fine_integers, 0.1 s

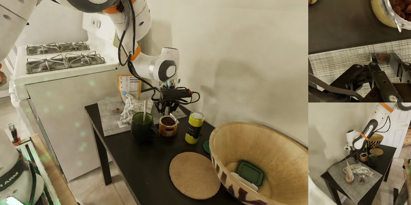R 631 -11 16, -6 -10 -99, -87 49 0, 28. Camera 105 -426 519, 61 59 -53, 72 -70 5
63095,-1084,1626,15380,-26218,825,2787

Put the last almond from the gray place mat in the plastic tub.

63006,-1125,1803,15379,-26218,824,44
